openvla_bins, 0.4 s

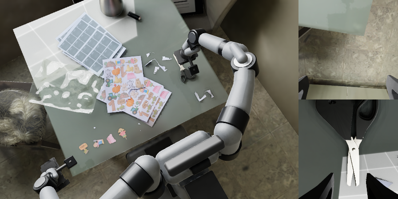R 177 -198 1401, 1 23 97, -93 37 -8, 36. L -405 338 1238, 0 24 97, 59 79 -19, 87. Camera 1391, 0 -24 -97

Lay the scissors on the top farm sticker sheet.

125 137 161 128 127 121 101 128 128 128 128 128 128 249
